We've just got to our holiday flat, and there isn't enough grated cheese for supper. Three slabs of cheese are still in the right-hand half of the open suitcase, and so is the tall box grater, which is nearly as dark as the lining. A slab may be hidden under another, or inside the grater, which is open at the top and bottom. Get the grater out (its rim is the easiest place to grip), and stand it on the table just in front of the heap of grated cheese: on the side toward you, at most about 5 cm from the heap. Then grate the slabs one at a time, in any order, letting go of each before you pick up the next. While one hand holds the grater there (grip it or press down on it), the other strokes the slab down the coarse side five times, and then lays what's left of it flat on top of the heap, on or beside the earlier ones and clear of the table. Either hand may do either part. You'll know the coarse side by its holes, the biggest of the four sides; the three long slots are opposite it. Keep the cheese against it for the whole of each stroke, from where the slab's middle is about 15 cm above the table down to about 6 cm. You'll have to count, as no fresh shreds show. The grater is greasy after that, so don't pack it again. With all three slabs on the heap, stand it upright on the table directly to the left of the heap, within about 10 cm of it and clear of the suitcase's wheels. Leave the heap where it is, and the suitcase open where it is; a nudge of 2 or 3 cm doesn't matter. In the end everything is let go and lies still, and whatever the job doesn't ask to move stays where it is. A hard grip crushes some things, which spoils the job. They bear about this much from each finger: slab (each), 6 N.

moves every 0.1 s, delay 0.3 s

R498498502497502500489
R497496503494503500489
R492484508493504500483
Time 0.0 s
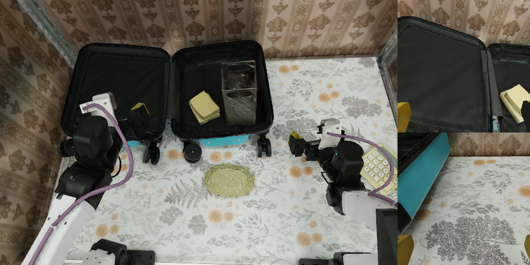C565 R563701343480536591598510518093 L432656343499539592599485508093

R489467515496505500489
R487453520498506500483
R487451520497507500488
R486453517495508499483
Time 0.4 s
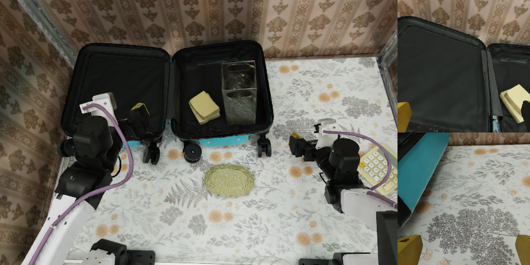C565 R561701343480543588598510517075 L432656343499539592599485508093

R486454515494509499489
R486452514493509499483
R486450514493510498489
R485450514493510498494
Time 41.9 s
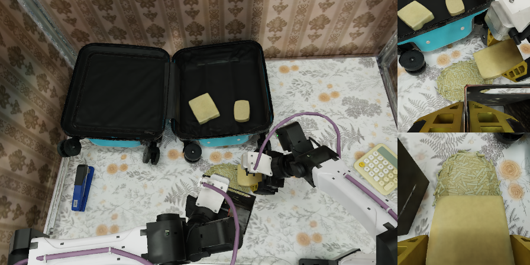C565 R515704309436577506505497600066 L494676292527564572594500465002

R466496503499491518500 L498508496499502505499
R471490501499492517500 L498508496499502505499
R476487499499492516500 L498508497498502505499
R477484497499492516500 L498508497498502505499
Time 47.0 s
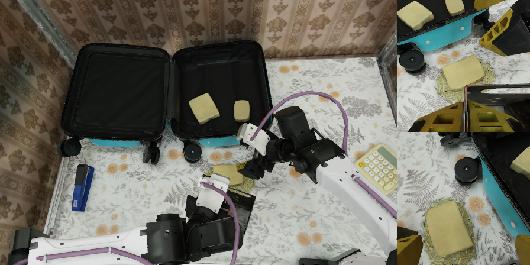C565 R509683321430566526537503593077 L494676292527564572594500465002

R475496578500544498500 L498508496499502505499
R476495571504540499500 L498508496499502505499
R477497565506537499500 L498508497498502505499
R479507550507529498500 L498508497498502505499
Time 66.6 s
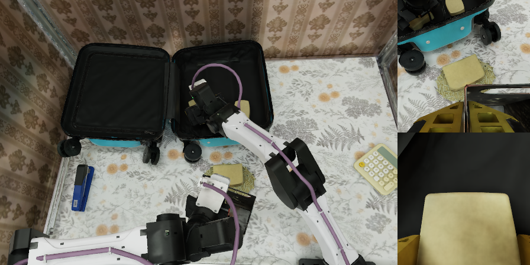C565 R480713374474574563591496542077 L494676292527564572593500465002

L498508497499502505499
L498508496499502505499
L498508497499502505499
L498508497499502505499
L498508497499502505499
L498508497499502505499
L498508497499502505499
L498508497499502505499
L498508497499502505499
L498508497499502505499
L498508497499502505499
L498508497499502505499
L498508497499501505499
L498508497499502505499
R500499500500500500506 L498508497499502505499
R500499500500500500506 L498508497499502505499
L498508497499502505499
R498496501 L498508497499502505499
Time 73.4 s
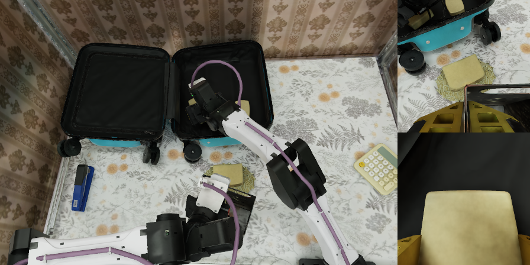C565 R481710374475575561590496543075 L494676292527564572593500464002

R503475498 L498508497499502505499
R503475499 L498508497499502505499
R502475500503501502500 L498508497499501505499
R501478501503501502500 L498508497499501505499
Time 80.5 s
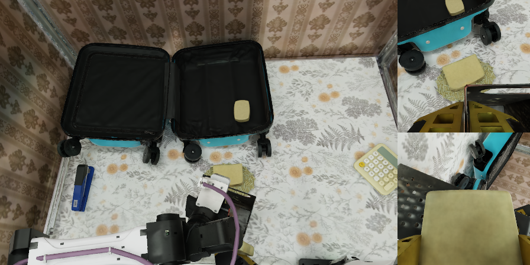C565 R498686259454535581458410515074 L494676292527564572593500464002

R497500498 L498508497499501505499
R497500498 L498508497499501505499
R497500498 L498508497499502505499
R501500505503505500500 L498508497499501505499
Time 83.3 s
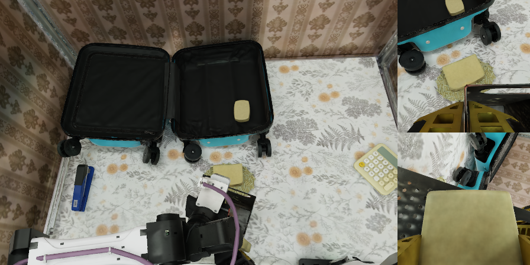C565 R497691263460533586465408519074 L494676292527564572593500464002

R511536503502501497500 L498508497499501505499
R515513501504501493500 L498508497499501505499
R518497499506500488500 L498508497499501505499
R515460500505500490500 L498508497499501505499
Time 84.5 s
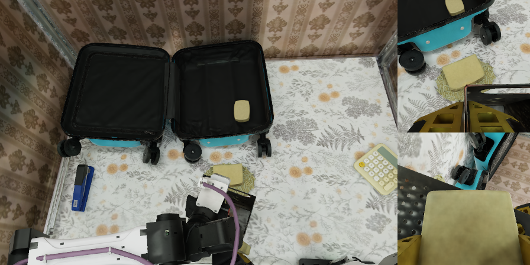C565 R497687262462533586462409518074 L494676292527564572593500464002

R504497499 L498508497499502505499
R504497500 L498508497499501505499
R504497501 L498508497499501505499
R503497502 L498508497499502505499
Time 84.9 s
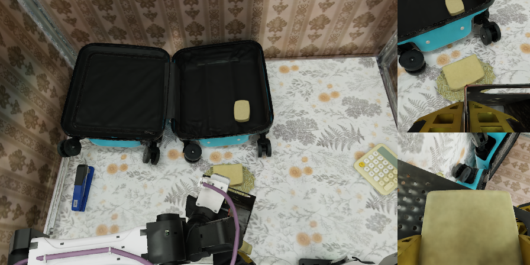C565 R497687262463533586460410518074 L494676292527564572593500464002

R503497501 L498508497499502505499
R502499501 L498508497499501505499
R502501501 L498508497499501505499
R501502501 L498508497499501505499
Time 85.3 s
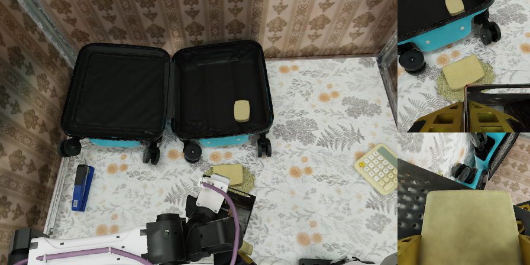C565 R498686261462533586460410517074 L494676292527564572593500464002

R501502501 L498508497499501505499
R501502500 L498508497499501505499
L498508497499502505499
L498508497499501505499
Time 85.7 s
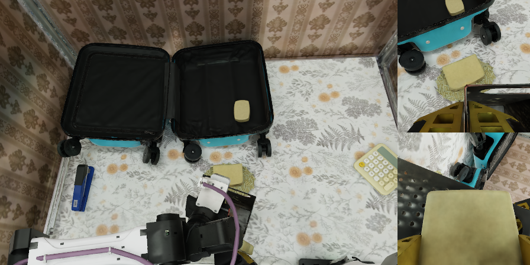C565 R498686261462532587460410516074 L494676292527564572593500464002

L498508497499501505499
R501500507499499501500 L498508497499501505499
R501498513499498503500 L498508497499501505499
R499507512498499505500 L498508497499501505499
R493515506496501508500 L498508497499501505499
R492532504497503506500 L498508496499502505499
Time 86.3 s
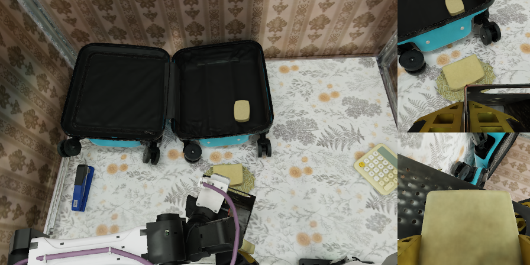C565 R500686262462532587459410515074 L494676292527564572593500464002

R492544502497503505500 L498508496499502505499
R493555502498502503500 L498508496499502505499
R494556501498502502500 L498508496499502505499
R500547503499502499500 L498508496499502505499
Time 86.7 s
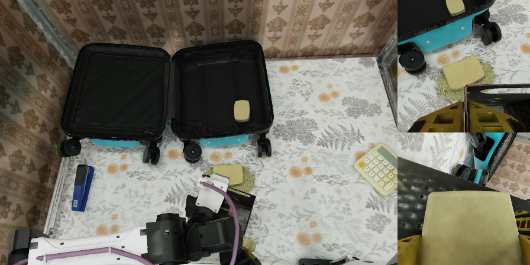C565 R500690263459531585463408516075 L494676292527564572594500465002

R505540505501503496500 L498508496499502505499
R509518503503502491500 L498508496499502505499
R512503500505501486500 L499508496499502505499
R509465503504500487500 L499508496499502505499
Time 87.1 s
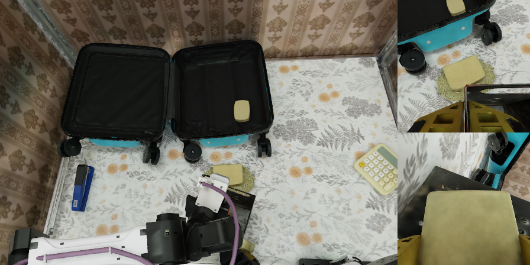C565 R500706263460532586460410515075 L494676292527564572594500465002

R506433507504500489500 L499508496498502505499
R499427509500501500500 L499508496498502505499
R494439510498501507500 L499508496499503505499
R493481507498502505500 L499508496499503505499
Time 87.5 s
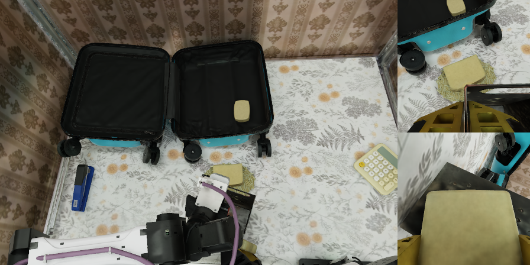C565 R502704263462533586454412514075 L494676292527564572594500465002

R492510504498502504500 L499508496499503505499
R491529503498502504500 L499508496499502505499
R490544501498502505500 L499508496499502505499
R492554501498502502500 L499508496499502505499
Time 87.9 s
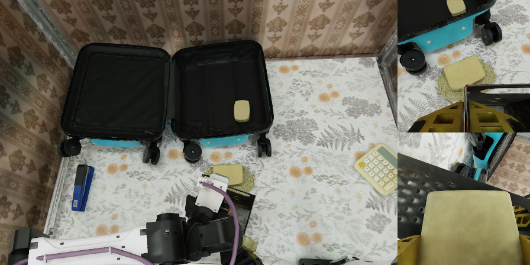C565 R500687263459532585463409516075 L494676292526564572594500465002

R493555500498502502500 L499508496498502505499
R499547502499502499500 L499508495498502505499
R505540504500503497500 L499508495498503505499
R508518502502502492500 L499508495498503505499
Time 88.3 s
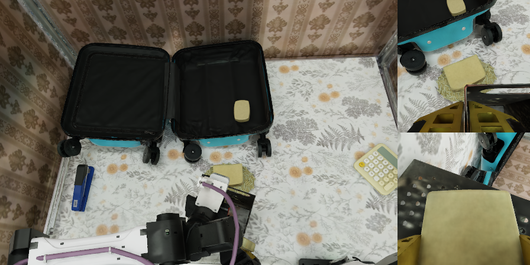C565 R500699264460531586461409515075 L494676292526564572594500465002

R512503500504501486500 L499508495498503505499
R509465502504500487500 L499508495498503505499
R506433507503500489500 L499508495498503505499
R499428509500500500500 L499508495498502505499
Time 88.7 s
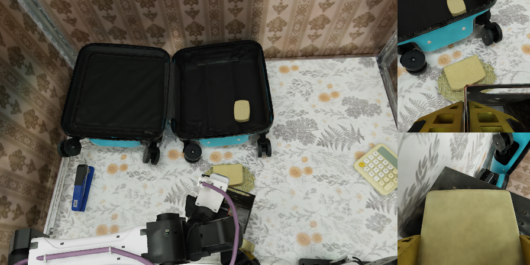C565 R501708263461532586459410515075 L494676292526564572594500465002

R494439510498501507500 L499508495498503505499
R492481507498501505500 L499508495498503505499
R491510504498502504500 L499508495498503505499
R490529502498502504500 L499508495498503505499
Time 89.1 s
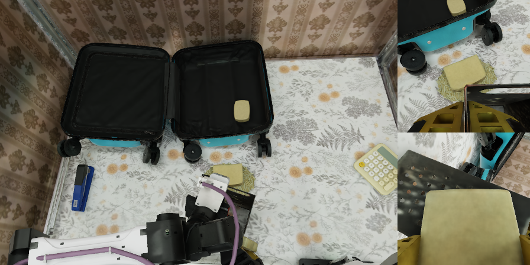C565 R501690263460532586460409515075 L493676292526564572594500466002

R490544500498502504500 L499508495498503505499
R492554500498502502500 L499508495498503505499
R493555500497502502500 L499508495498503505499
R499547502498502500500 L499508495498503505499
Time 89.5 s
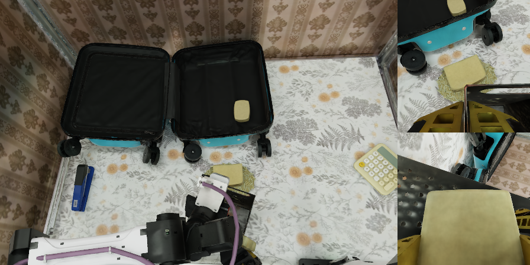C565 R500691264459531586463408516075 L493676292526564572594500466002

R506540504499503497500 L499508495498503505499
R501520496499502498500 L499508495498503505499
R495505488500501498500 L499508495498502504499
R493500489 L499508495498502504499
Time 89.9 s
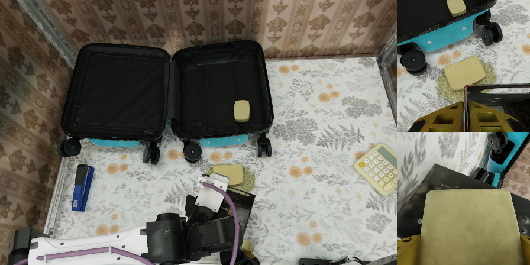C565 R500706264461532586460410515075 L493676292526564572594500465002

R493499492 L499508495498502504499
R496502498 L499508495498502504499
R499504500 L499508495498502504499
R498504500 L499508495498502504499
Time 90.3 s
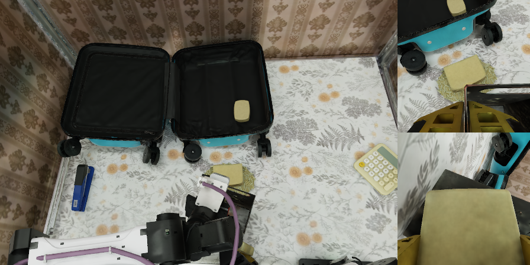C565 R500707262461532586460410516075 L493676292526564572594501465002

R497504499 L499508495498502504499
R497503499 L499508495498502504499
R497501499 L499508495498502504499
R498500500 L499508495498502504499
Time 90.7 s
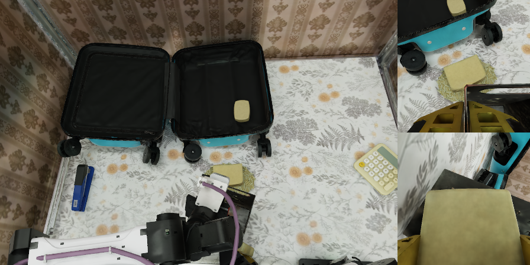C565 R500707262462532587460410516075 L493676292526564572594501465002

L499508495498502504499
L499508495498502504499
L499508495498502504499
L499508495498502504499
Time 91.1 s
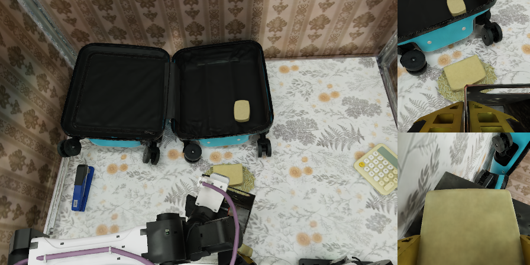C565 R499708261462532587459410516075 L493676292526564572594501465002

R503496498499499498500 L499508495498502504499
R506491496498499496500 L499508495498502504499
R510486492495498495500 L499508495498502504499
R512481487492496496500 L499508495498502504499
R518480481486496496500 L499508495498502504499
R523483478482496494500 L499508495498502504499
R533487478478496492500 L499508495498502504499
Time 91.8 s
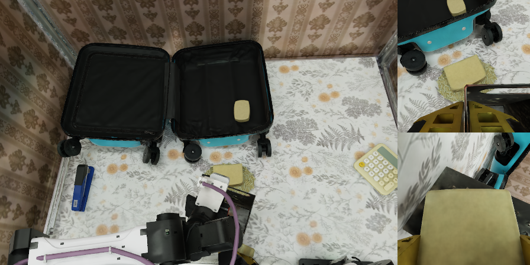C565 R500706260463533587455412515075 L493676292526564572594501465002

R542490479474497489500 L499508495498502504499
R553491484470499488500 L499508495498502504499
R560491487466500486500 L499508495498502504499
R560492495463501487500 L499508495498502504499
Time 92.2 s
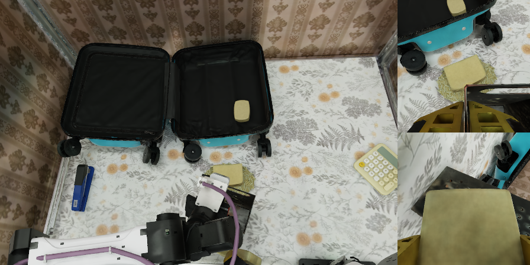C565 R505699254458546579454415525075 L493676292526564572594501465002

R557492502461501488500 L499508495498502504499
R546492514463505492500 L499508495498502504499
R536491523466507496500 L499508495498502504499
R524493524470507500500 L499508495498502504499
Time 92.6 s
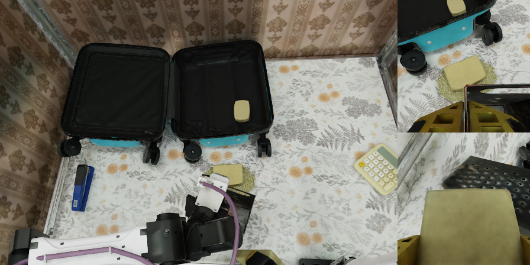C565 R518693251460568561451428549075 L493676292526564572594501465002

R513493521473504505500 L499508495498502504499
R502492518476501511500 L499508495498502504499
R492489518479498516500 L499508495498502504499
R481486521482496522500 L499508495498502504499
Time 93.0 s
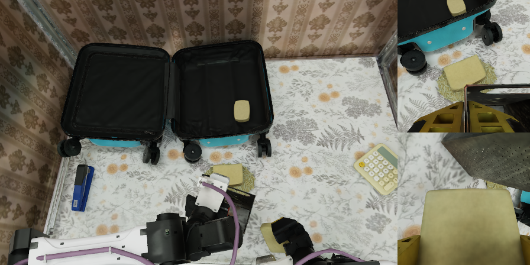C565 R533689266474583549467445576075 L493676292526564572594501465002

R471482526486495528500 L499508495498502504499
R462480536489494532500 L499508495498502504499
R457479545491494535500 L499508495498502504499
R447479555492495540500 L499508495498502504499
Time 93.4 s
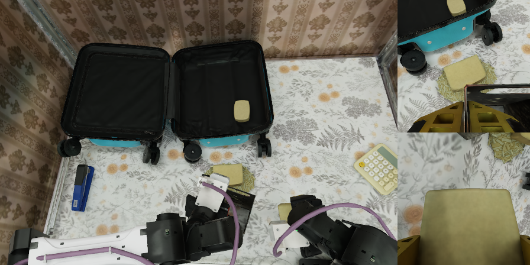C565 R543689277482591537486460591075 L493676292526564572594501465002

R440477564493496544500 L499508495498502504499
R424479562492494547500 L499508495498502504499
R412480559492493548500 L499508495498502504499
R405482547493491547500 L499508495498502504499
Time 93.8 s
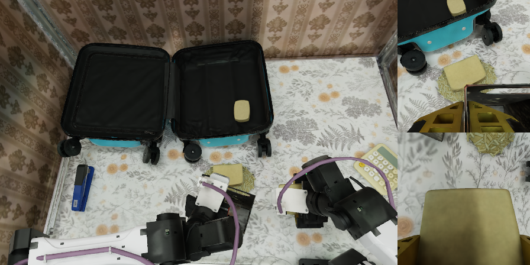C565 R543692291474594524505477597075 L493676292526564572594501465002

R404483536492491545500 L499508495498502504499
R408483521495488541500 L499508495498502504499
R413483512497486538500 L499508495498502504499
R424484503500485534500 L499508495498502504499
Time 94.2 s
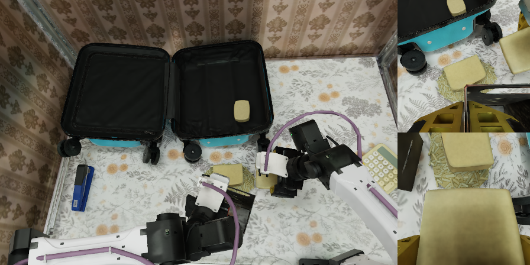C565 R529698308455588513514493599075 L493676292526564572594501465002

R432485498501484531500 L499508495498502504499
R444486495501485528500 L499508495498502504499
R454488492500486525500 L499508495498502504499
R463484491499488523500 L499508495498502504499
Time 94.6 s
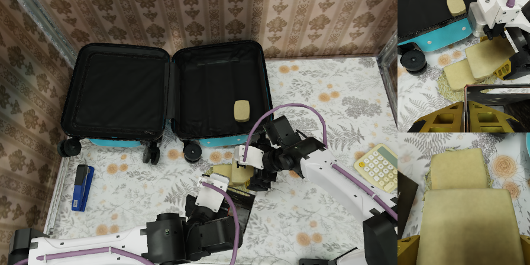C565 R513705313443582506510500600075 L493676292526564572594501465002

R469483490499489521500 L499508495498502504499
R472481489498490520500 L499508495498502504499
R474480489498490520500 L499508495498502504499
R474480488498490520500 L499508495498502504499
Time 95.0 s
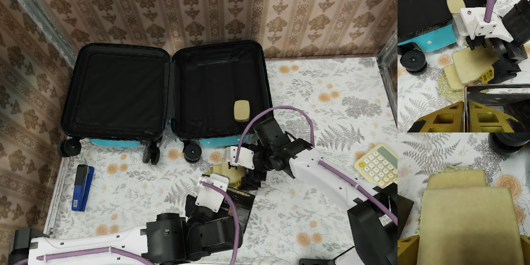C565 R506708314438579504506499600075 L493676292526564572594501465002

R474479488498490520500 L499508495498502504499
R475480488498490519500 L499508495498502504499
R478481487497491518500 L499508495498502504499
R482483487496492516500 L499508495498502504499
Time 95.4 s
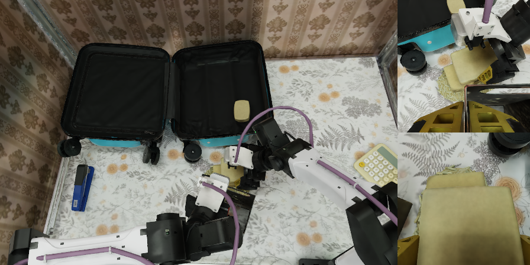C565 R505708314437578505505498600075 L493676292526564572594501465002

R485485488495493513500 L499508495498502504499
R488486488495494511500 L499508495498502504499
R490488490496495509500 L499508495498502504499
R492490491496496508500 L499508495498502504499
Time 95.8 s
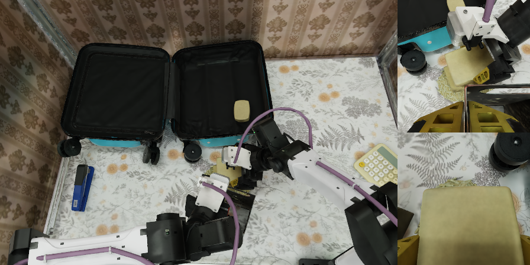C565 R502706314432573504502497600075 L493676292526564572594501465002

R494492493497497506500 L499508495498502504499
R496494494497497504500 L499508495498502504499
R498496496498498502500 L499508495498502504499
R499498498 L499508495498502504499
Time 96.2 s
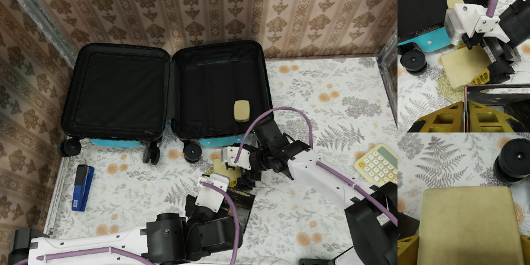C565 R500704313427569500499499600075 L493676292526564572594501465002

L499508495498502504499
L499508495498502504499
L499508495498502504499
R501505500500501498500 L499508495498502504499
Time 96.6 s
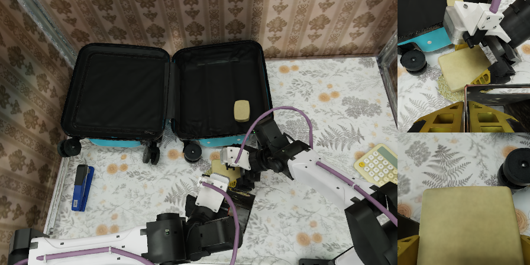C565 R499703311425566498497501600075 L493676292526564572594501465002

R502510500500501497500 L499508495498502504499
R502514501500501496500 L499508495498502504499
R502518501500502495500 L499508495498502504499
R503519501501502495500 L499508495498502504499
R504518502502502495500 L499508495498502504499
R504515503502502496513 L499508495498502504499
R503512505502502496513 L499508495498502504499
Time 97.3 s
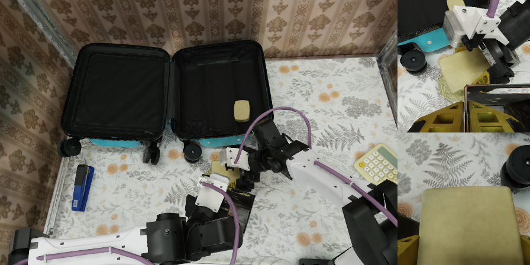C565 R499705311426567496497502600075 L493676292526564572594501465002

R504511504502502496508 L499508495498502504499
R506514501500503495500 L499508495498502504499
R506514500499503494500 L499508495498502504499
R507515499499503494500 L499508495498502504499
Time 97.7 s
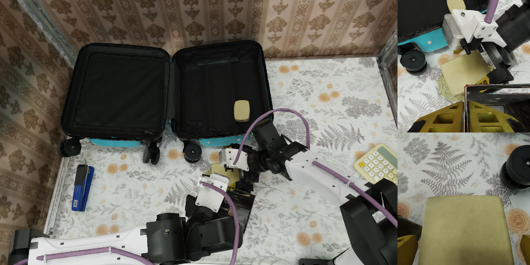C565 R498705311425566497496500600086 L493676292526564572594501465002

R507515499498503494500 L499508495498502504499
R508515499498503494500 L499508495498502504499
R507506500498502495500 L499508495498502504499
R505495501498502496500 L499508495498502504499
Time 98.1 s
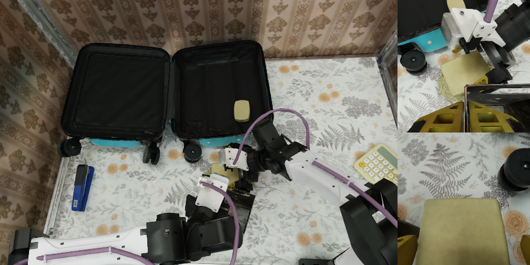C565 R498705312425566498496499600086 L493676292526564572594501465002

R506476503497505497500 L499508495498502504499
R507458505496509497500 L499508495498502504499
R514442515494527494500 L499508495498502504499
R521431523493543491500 L499508495498502504499
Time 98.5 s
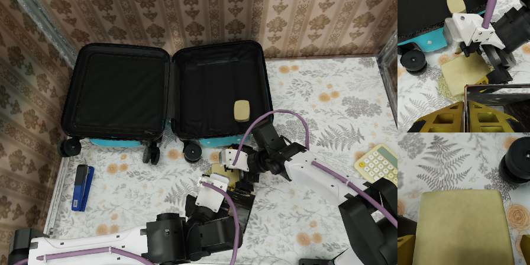C565 R499707312428569498498500600086 L493676292526564572594501465002

R523434530495551491500 L499508495498502504499
R520443534496552492500 L499508495498502504499
R519461540496553493500 L499508495498502504499
R520472546497553494500 L499508495498502504499
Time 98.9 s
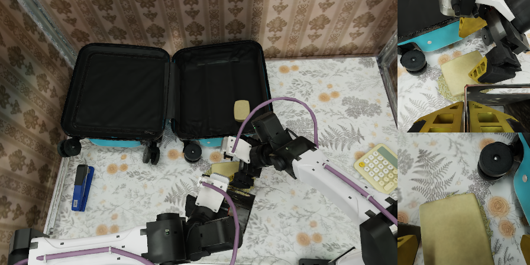C565 R502694316433573512523504597086 L493676292526564572594501465002

R521479554499554495482 L499508495498502504499
R521487558499555496482 L499508495498502504499
R520496558500553496490 L499508495498502504499
R521498556501552496500 L499508495498502504499
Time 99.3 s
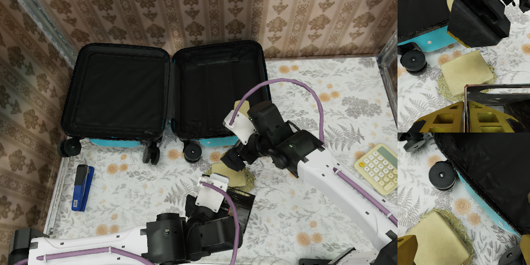C565 R505682328450577539565504576083 L493676292526564572594501465002

R519500552504548496500 L499508495498502504499
R518502549506545496500 L499508495498502504499
R516510540507537496500 L499508495498502504499
R514516534507532495500 L499508495498502504499
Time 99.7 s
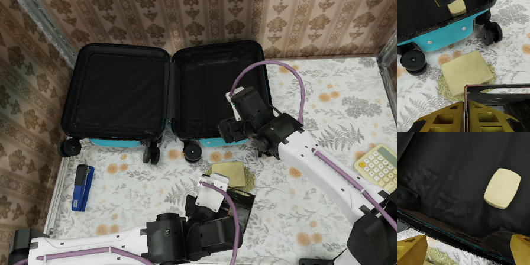C565 R508683345476580555593502537070 L493676292526564572594501465002

R514522522505522494500 L499508495498502504499
R512523515504515494500 L499508495498502504499
R510510510504510496500 L499508495498502504499
R507500509505507498500 L499508495498502504499
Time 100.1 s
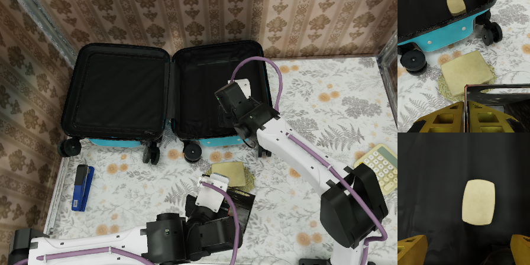C565 R510691356499580561600498505070 L493676292526564572594501465002

R505497507505505498500 L499508495498502504499
R505497507504503498500 L499508495498502504499
R504497506504503498500 L499508495498502504499
R505498505504503497500 L499508495498502504499
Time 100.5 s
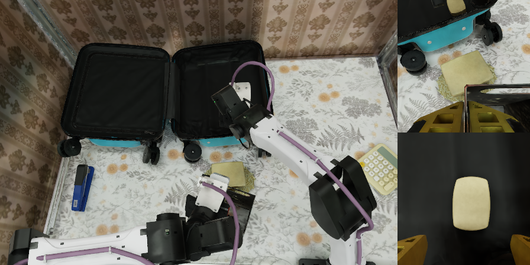C565 R512696357506580560600495497070 L493676292526564572594501465002

R504499504503502498500 L499508495498502504499
R503500503 L499508495498502504499
R502501501 L499508495498502504499
L499508495498502504499
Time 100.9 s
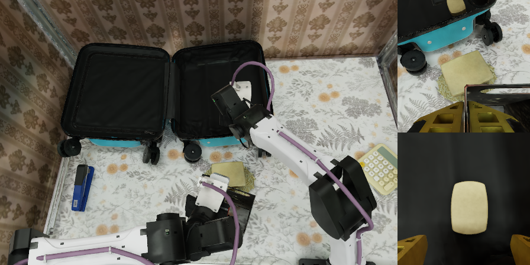C565 R512695359508578562600495495070 L493676292526564572594501465002

L499508495498502504499
L499508495498502504499
L499508495498502504499
L499508495498502504499
